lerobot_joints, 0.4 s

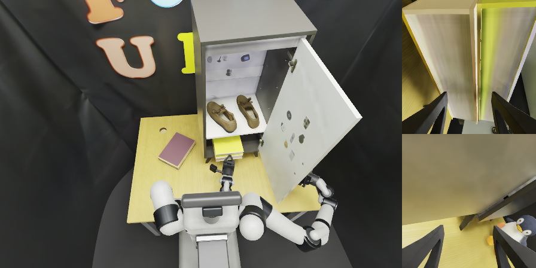R joints 48 67 45 -82 61 -64 -87, 272 -461 271, 61 75 -26, 69 -34 64, 53. L joints 2 4 -71 -87 98 -57 0, 413 -149 174, 96 -22 -19, 19 -5 98, 47. Camera -195 23 1364, 56 0 -83, -4 -100 -3
{"right_j1.pos": 48.2, "right_j2.pos": 66.7, "right_j3.pos": 44.9, "right_j4.pos": -81.7, "right_j5.pos": 61.2, "right_j6.pos": -64.1, "right_j7.pos": -87.2, "right_grip.pos": 59, "left_j1.pos": 2.1, "left_j2.pos": 3.6, "left_j3.pos": -71.0, "left_j4.pos": -87.5, "left_j5.pos": 97.8, "left_j6.pos": -57.0, "left_j7.pos": -0.3, "left_grip.pos": 52}

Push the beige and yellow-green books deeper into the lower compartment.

{"right_j1.pos": 48.2, "right_j2.pos": 66.7, "right_j3.pos": 44.9, "right_j4.pos": -81.7, "right_j5.pos": 61.2, "right_j6.pos": -64.1, "right_j7.pos": -87.2, "right_grip.pos": 60, "left_j1.pos": 1.6, "left_j2.pos": 2.9, "left_j3.pos": -69.7, "left_j4.pos": -86.6, "left_j5.pos": 98.4, "left_j6.pos": -55.5, "left_j7.pos": -0.5, "left_grip.pos": 52}
